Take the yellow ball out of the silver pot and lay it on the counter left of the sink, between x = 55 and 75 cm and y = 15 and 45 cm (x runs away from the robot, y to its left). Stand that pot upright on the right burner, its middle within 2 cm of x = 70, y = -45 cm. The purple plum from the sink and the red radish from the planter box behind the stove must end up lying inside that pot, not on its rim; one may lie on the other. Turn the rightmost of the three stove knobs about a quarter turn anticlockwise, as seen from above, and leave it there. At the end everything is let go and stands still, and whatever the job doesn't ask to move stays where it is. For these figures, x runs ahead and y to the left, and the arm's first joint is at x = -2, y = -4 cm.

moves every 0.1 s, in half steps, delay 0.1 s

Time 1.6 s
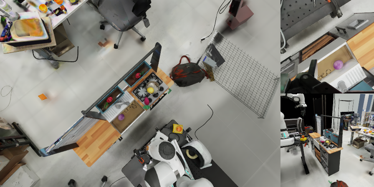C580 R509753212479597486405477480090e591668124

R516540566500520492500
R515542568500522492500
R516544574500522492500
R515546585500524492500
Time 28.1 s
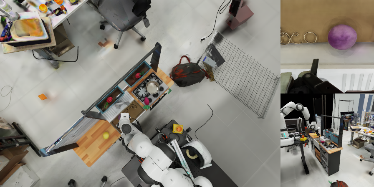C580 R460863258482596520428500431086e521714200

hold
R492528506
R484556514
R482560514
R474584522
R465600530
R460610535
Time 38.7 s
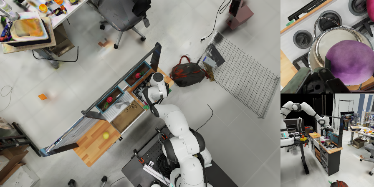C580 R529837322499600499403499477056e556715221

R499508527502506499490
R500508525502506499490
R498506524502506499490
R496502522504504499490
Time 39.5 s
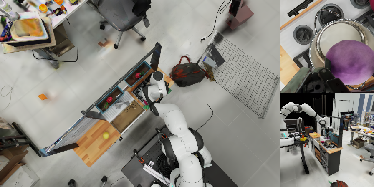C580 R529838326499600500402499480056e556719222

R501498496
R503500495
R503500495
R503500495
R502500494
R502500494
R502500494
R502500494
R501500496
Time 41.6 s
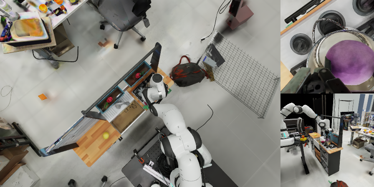C580 R530848323500600498402500480056e555724223

R495560528
R494544530
R496538524
R497532520
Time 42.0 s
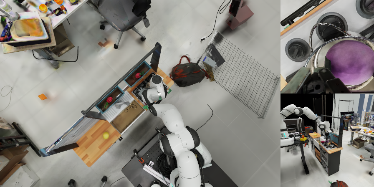C580 R530855322500600498402500480056e555729224

R498530516
R498530514
R499532510
R500532508
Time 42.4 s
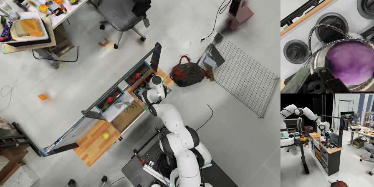C580 R530858322500600498402500480056e554730224

R500528508
R499524510
R499518510
R499516510502500501514
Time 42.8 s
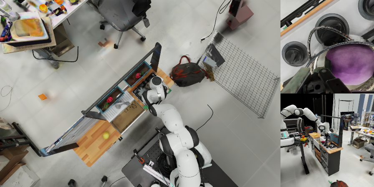C580 R530859322500600499402500480056e554731225

R499514510502500501513
R499514510502500501513
R499514510502500501507
R499512510
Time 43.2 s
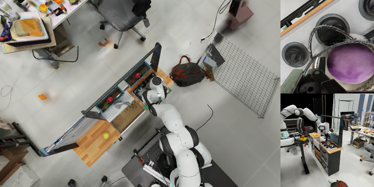C580 R530860322500600499402500480069e554732225

R499508510
R499504510
R498500508
R499498504
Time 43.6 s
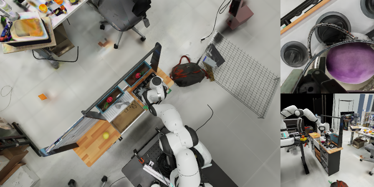C580 R530862323500600500402500480069e554734225

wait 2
R501498496
R501498496
R501498496
R501498496
R501498496
R501498496
R501498496
R501498496
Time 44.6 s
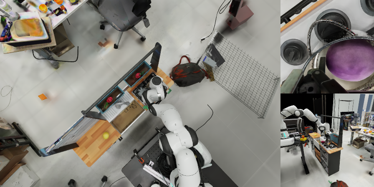C580 R530862324500600500402500480069e554734225

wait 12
R500464500
R499432502
R495390505502498499500
R493362504504496499500
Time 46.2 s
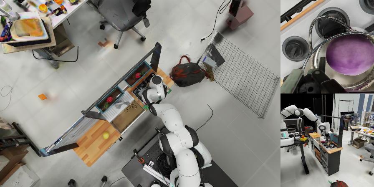C580 R530857325500600500402500480069e554731224

R477362502516488500500
R461376498527480501500
R448404495535474501490
R442428493541470500490
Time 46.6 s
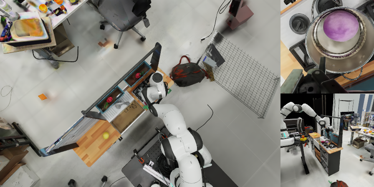C580 R526837329497600509403500475067e554718221

R439442497543468501492
R440448501543468501500
R437452511541468500500
R440456516539472500500
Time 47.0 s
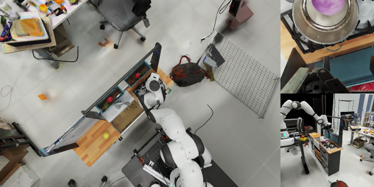C580 R517827331493596529408505461058e552709216

R446464517533476500500
R452474517527480499500
R460480519523484500500
R464484518521486499500
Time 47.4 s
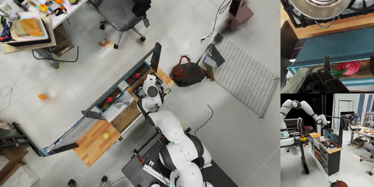C580 R509822334488590541412510453058e550707215

R471488517517488498500
R473494516515488498500
R473496516515490498500
R473498518515490500500
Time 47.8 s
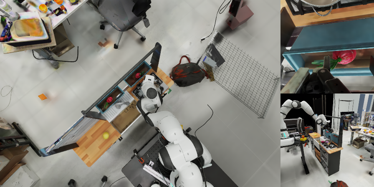C580 R506819336486587546415513449058e550707215

R473500518515492500500
R473504518513492499500
R478506515511492499500
R480508513511494499500
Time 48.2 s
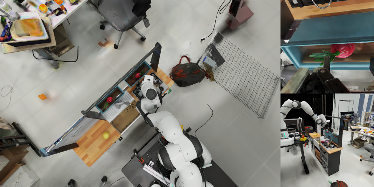C580 R504818337484586549416514448058e549707214

R484508514509496498500
R484508512508496500500
R484508512508496500500
R484508512508496500500
